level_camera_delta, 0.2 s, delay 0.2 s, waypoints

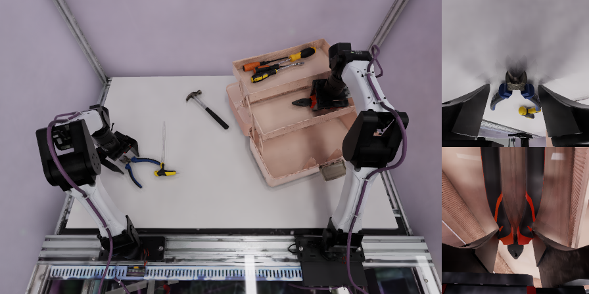R 330 713 609, 13 96 27, 4 26 -96, 56. L -369 841 434, 1 100 -1, 51 1 86, 82. Camera 858, -2 86 51, 100 2 0

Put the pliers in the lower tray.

R493501499500499504513 L502506501501499501500
